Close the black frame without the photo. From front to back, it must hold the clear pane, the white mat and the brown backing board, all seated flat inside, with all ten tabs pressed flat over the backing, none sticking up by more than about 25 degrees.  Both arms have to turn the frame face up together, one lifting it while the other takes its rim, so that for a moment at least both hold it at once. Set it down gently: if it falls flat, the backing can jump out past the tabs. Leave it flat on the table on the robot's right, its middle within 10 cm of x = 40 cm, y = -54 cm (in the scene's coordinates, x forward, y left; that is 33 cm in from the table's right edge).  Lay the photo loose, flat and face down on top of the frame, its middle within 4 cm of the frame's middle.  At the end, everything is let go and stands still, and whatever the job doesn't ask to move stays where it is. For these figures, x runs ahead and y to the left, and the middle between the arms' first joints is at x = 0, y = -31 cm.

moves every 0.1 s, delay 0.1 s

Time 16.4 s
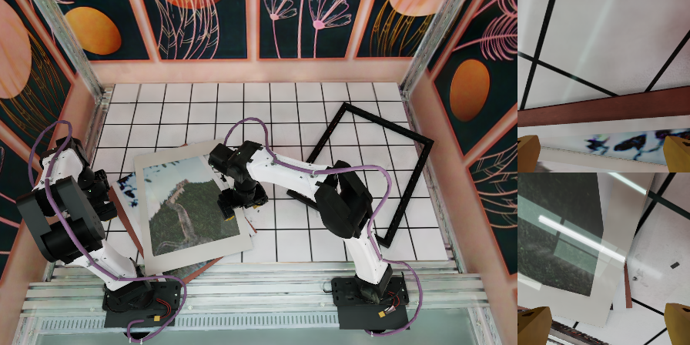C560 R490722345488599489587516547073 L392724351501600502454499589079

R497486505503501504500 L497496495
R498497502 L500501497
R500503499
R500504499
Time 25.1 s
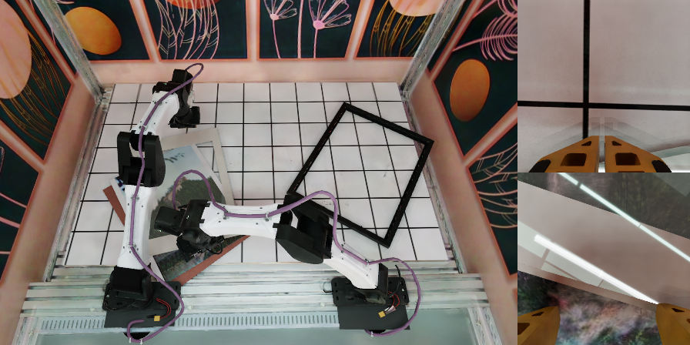C560 R462737324491599508583503556062 L441737430500596529600499505000

R500507511502500498500 L502500508503502502500
R502507509502500497500 L502498508503502501500
R502507509502500498500 L502497507503502501500
R502507510502500498500 L502498507503502501500
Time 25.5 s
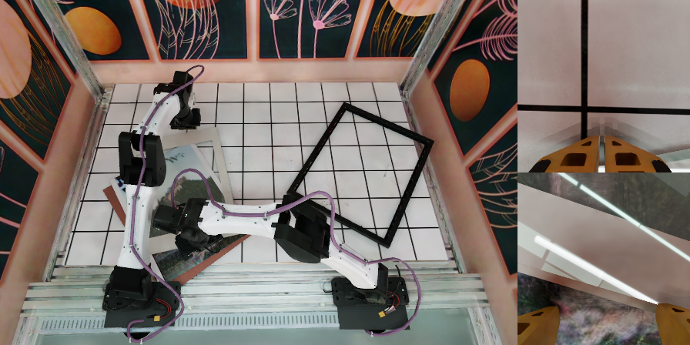C560 R461737324491599508583503556062 L441738431500596528600499504000

R502507509502500498500 L502498507503502501500
R502507509502500498500 L502498507503502501500
R502507508 L502497507503501501500
R502507508 L502498506
R502507506 L501498504
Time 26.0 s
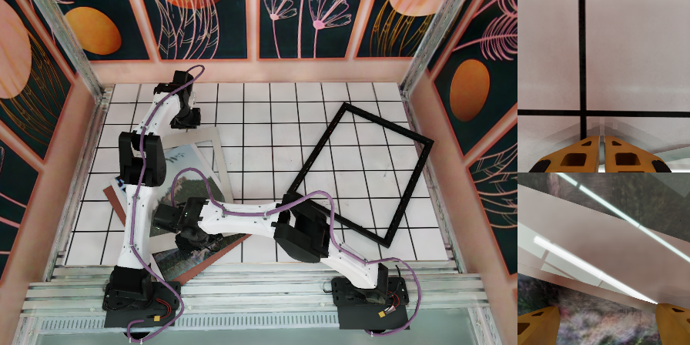C560 R461737325491599509583502556062 L442737432500595530600499503000

R502506504 L501499502
R502506503
R502506502
R503506502
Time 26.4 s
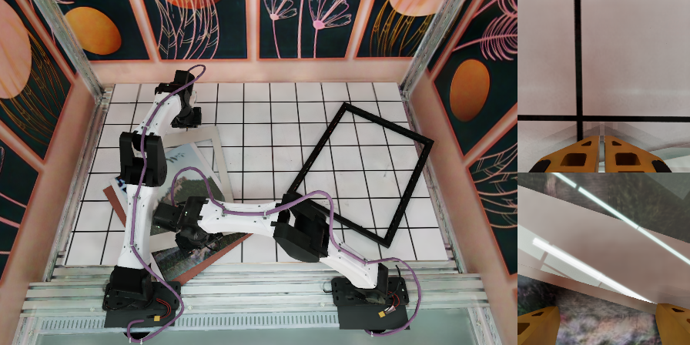C560 R461737326492599510583502556062 L442737433500595531600500502000

R502506501
R502506501
R503503498 L499501499498500500500
R504499495 L500503498
R505499491 L500504497497500500500
R506500488 L499505494495499500500
R507501484 L499504493495499500500
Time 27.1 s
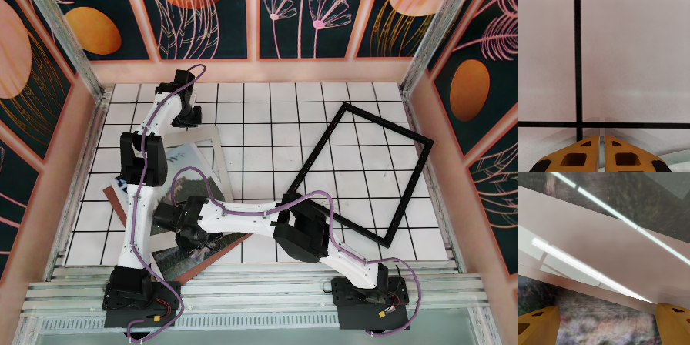C560 R461737326492599510583501556062 L442738434499595532600500502000

R508502482 L500503491494499500500
R509505483 L500503488494499500500
R509507482 L500502489494499500500
R509510483497500498500 L500503488494499500500
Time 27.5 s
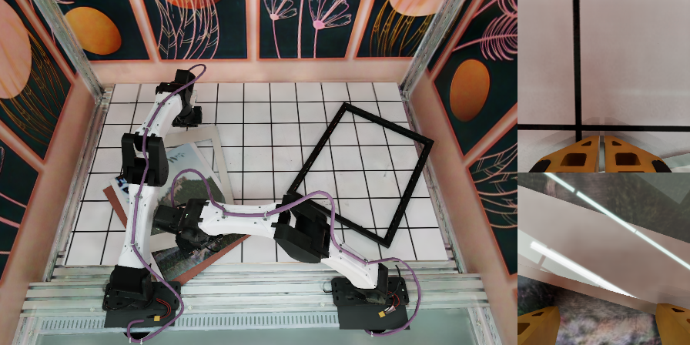C560 R461737326491599513583500556062 L442738434499595531600500502000

R509513483496500497500 L501503488494500500500
R509513482496500497500 L501503487494500500500
R509513482496500497500 L502503485493499500500
R509513483496500497500 L503502484493499500500
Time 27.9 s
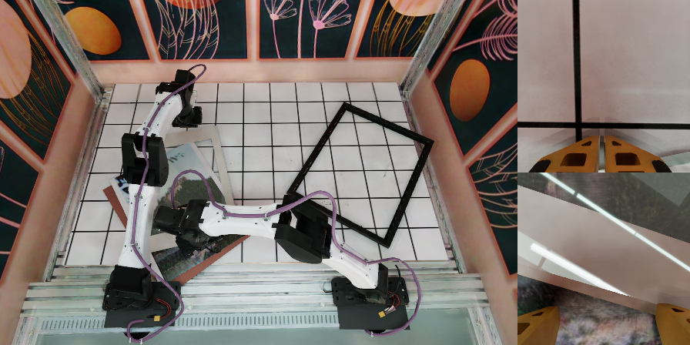C560 R461737326490599514583500556062 L442738433499595530600500502000

R509513483495500497500 L503502482492499500500
R509513483495501497500 L503503479491499500500
R509513482495501497500 L503502477490499499500
R509512482495500497500 L504503475489499499500
R509513483495500497500 L505503473488499499500
R509513483495500497500 L505503471487499499500
R509512483495501497500 L506502468487499499500
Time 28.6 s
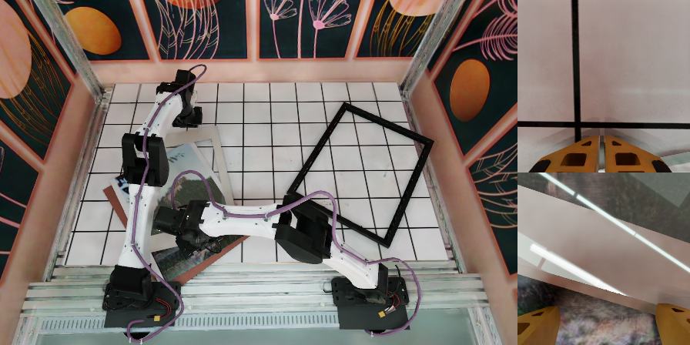C560 R461737326490598514583500556062 L442738433499595530600501502000

R508512482495500497500 L505503469487499499500
R509513483495500496500 L505503469487499499500
R509513483495500497500 L504500474489499499500
R509513483495501497500 L503498479492499499500
R509504481495500497500 L502494483494499499500
R509497479495500497500 L501491486496499499500
R511490477495500496500 L502484483496499499500
R513484475495500496500 L502477481496499499500
R520484471494499495500 L503470478496499499500
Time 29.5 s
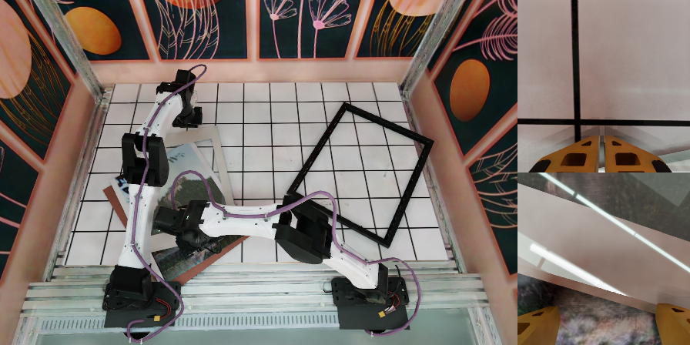C560 R463737325493599514583498556062 L442738432499596529600501502000

R522484469493498496500 L504461477496499499500
R530486465492497495500 L504454476497499499500
R536488462491496494500 L504451477
R535490463491496494500 L503456481
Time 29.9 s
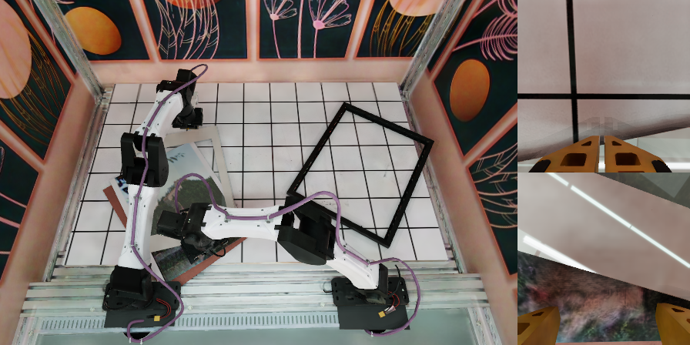C560 R468737322497599511582497557062 L444733428498597526600501501000

R531491465492495495500 L501465485
R525492469493496496500 L499475486498498499500
R520495473494496497500 L499482487497497499500
R514497477495497498500 L499482488498497499500
